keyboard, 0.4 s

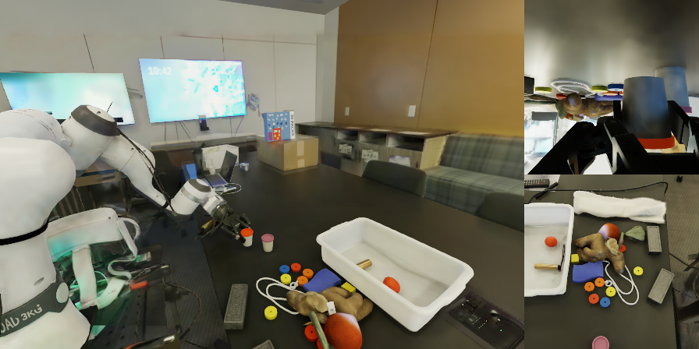R -86 493 736, 70 48 -53, 60 1 80, 42. Camera 553, -2 30 95, 100 5 0

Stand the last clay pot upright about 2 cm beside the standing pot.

> d1 f10 x40
